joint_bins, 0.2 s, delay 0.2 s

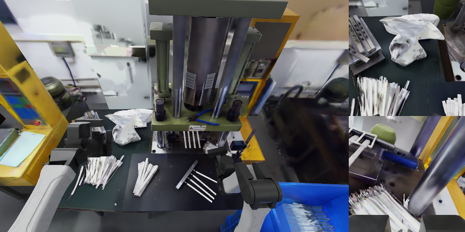R joints 2 112 30 68 7 -21, 437 -299 89, 97 -8 -24, 2 -92 38, 6. L joints -1 73 71 -40 0 0, 342 275 285, 74 -1 -67, -1 -100 1, 74. Camera -47 -7 909, 69 -4 -72, -2 -100 3

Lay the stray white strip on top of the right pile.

128 128 127 129 128 129 74 128 128 128 128 128 128 255
